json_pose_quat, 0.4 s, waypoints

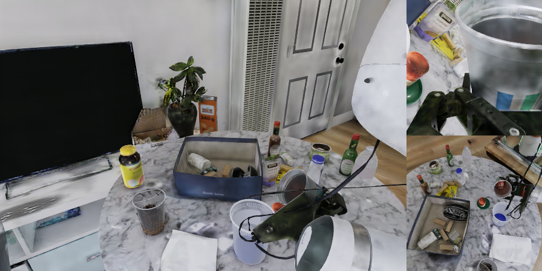R 416 83 164, 44 -89 -11, -51 -35 79, 77. Camera 262 617 595, 64 -62 -45, -70 -71 -2
{"arm": {"position": [0.416, 0.083, 0.164], "rotation": [0.567, 0.741, -0.074, 0.353], "gripper": 0.077}}

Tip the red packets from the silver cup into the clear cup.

{"arm": {"position": [0.427, 0.114, 0.193], "rotation": [0.643, 0.732, 0.081, 0.210], "gripper": 0.076}}
